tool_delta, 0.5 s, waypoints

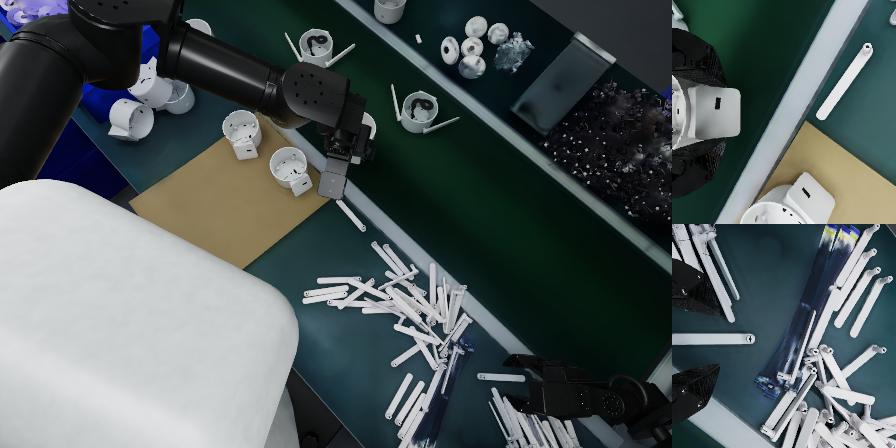R 358 848 -105, -34 94 2, 5 0 100, 50. L 34 805 389, 7 97 22, -96 1 27, 51. Camera 896, 0 96 26, 100 0 0

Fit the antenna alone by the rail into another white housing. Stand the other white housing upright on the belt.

R500500500500500500501 L511458511511499550483
